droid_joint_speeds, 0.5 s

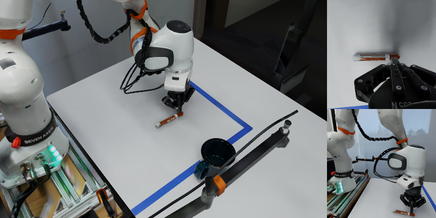R joints 2 23 -12 -144 20 167 66, 452 -109 42, 4 -1 -100, 100 -8 4, 2. Camera -35 -633 804, 42 54 -73, 78 -62 0

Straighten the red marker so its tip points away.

[-0.02, 0.00, 0.01, 0.00, 0.02, 0.00, -0.03, 1.00]
